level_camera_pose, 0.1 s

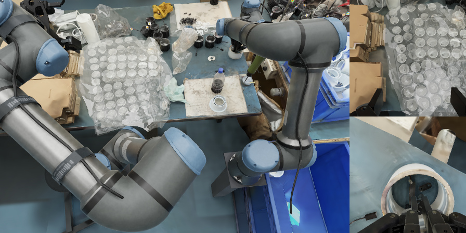R 357 922 922, 0 100 0, 53 0 -85, 9. L -389 531 534, -4 87 49, 100 0 10, 88. Camera 961, -1 89 46, 100 1 0
R589731481500600500553500415009 L403633383496587549600500510088

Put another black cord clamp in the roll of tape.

R589729481500600500553500415017
